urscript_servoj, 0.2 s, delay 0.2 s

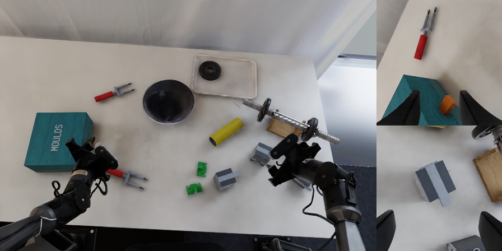R joints -21 66 -38 21 42 -69, 258 -302 152, 47 12 -87, 61 -76 22, 81. L joints -33 71 -10 -52 -33 86, 281 259 119, 84 5 -53, -44 -51 -74, 37. Camera 17 0 867, 42 -3 -91, 4 -100 5
servoj([-0.3671, 1.1496, -0.6561, 0.3735, 0.7356, -1.2088]) # right
rq_move(47) # right
servoj([-0.5731, 1.2436, -0.1696, -0.9137, -0.5789, 1.5025]) # left
rq_move(160) # left

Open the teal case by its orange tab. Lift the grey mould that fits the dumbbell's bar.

servoj([-0.4977, 1.6418, -0.9549, 0.5238, 1.0205, -1.8247]) # right
rq_move(49) # right
servoj([-0.7601, 1.5978, -0.2333, -1.2259, -0.8716, 1.9879]) # left
rq_move(163) # left
